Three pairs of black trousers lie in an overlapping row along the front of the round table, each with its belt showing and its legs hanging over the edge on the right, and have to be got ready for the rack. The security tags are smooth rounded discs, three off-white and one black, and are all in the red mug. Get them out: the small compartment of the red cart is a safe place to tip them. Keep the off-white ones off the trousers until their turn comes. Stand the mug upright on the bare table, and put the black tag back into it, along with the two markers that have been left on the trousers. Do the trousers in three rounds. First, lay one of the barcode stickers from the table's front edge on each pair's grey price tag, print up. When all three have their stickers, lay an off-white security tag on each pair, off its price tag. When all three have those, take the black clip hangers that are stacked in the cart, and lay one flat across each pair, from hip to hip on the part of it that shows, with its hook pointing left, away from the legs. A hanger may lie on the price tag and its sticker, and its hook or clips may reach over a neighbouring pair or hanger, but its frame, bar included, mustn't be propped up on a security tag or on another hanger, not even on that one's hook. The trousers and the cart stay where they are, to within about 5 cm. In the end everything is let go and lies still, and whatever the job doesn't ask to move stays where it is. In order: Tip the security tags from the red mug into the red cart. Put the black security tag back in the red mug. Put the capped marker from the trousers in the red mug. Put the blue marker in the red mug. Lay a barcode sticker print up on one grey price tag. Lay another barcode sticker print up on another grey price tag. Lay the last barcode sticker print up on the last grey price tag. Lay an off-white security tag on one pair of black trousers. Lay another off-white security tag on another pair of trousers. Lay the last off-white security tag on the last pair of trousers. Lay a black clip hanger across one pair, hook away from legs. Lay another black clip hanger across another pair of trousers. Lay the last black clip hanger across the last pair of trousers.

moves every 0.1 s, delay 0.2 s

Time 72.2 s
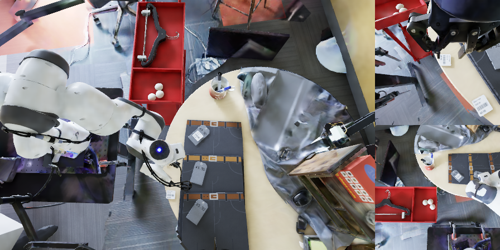C576 R470789276499600499413500550055e402635305

R497496503
R498498501
hold
hold
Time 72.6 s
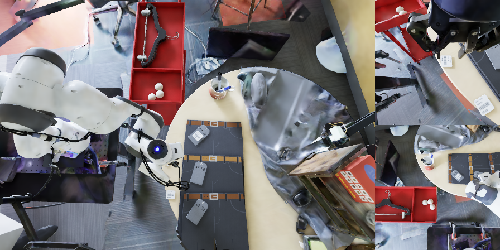C576 R469788277500600500414500552055e401635305

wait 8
R501511500
R501519500
R501525500
R501526499
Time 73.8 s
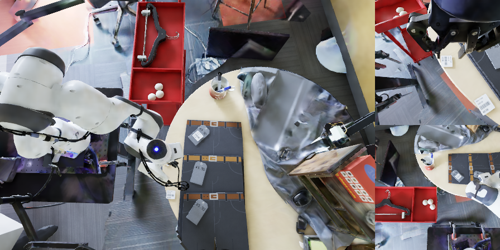C576 R469788277500600500415500553055e401635305

R502524497500498500500
R504520497
R506517497
R506514498
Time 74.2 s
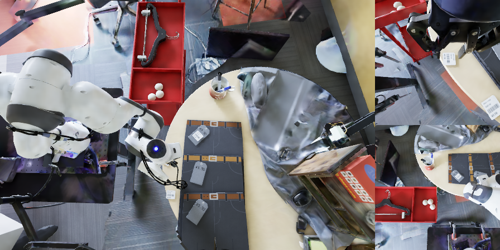C576 R468794278500600499415501552055e405638306

R506513498
R506512499
R505513499
R505513499
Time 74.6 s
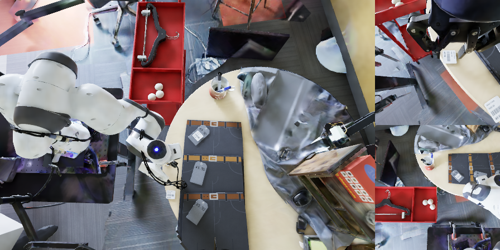C576 R468797277500600499415501552055e407639305

R505511499
R505509499
R505507499
R505506499
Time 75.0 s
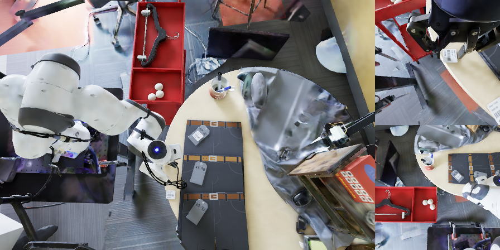C576 R468799277500600499415501552055e409641305

R504505499
R503503499
R501502499
R501502500
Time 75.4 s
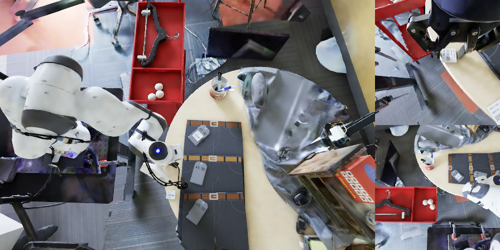C576 R469800277500600500414501551055e410641304

R501502500
R501502500
R501502500
R501502500
R501502500
R501502500
R501502500
R501502500
R501500500500500501479
R501499500500500501479
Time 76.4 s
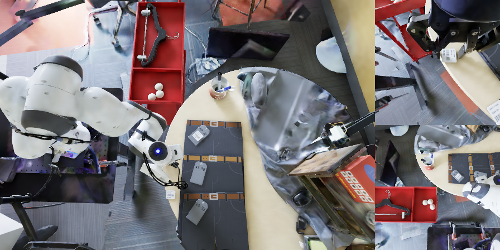C576 R469800277501600500414501551055e409641304

R500500500500500500481
R500500500500500500493
hold
hold
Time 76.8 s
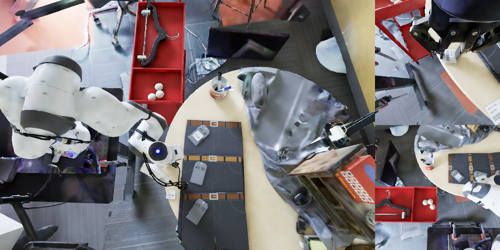C576 R469799277501600500414501551039e409641304

hold
R499500500
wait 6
R500483500
R501467499
R518458492500497500490
R533453487501494501490
R551461480501491501490
R562471473500489502490
